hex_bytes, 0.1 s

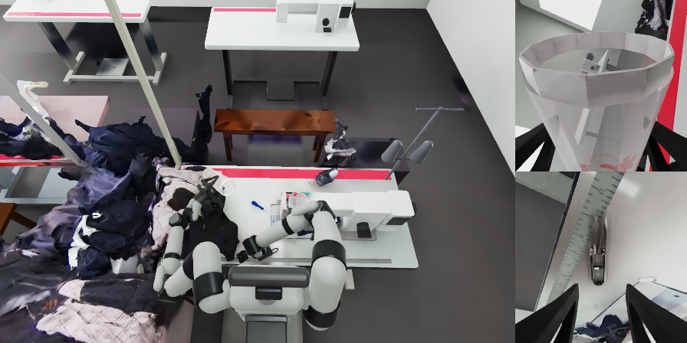R 30 1284 365, 25 96 12, -41 0 91, 42. L -178 1128 629, 67 3 74, 27 92 -28, 72. Camera 1349, 0 85 52, 100 0 0

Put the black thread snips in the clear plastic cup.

8178008348008008008B08008008008008008003E2
